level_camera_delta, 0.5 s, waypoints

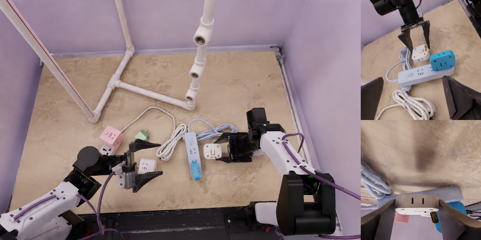R 146 850 257, -41 91 7, 9 11 -99, 56. L -68 721 189, 100 2 5, 3 48 -88, 84. Camera 909, 0 91 41, 100 0 0

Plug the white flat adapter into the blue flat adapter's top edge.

R493449521520459517486 L464499491510514500501
